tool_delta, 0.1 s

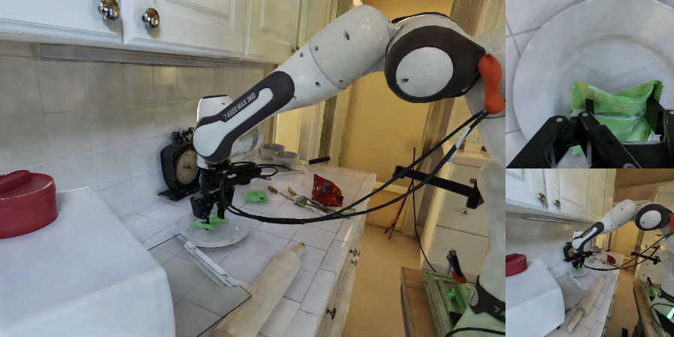R -87 415 773, 1 100 2, -65 2 -76, 51. Camera 455, 2 31 95, 100 -6 0

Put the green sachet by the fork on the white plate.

R504502509497500500484
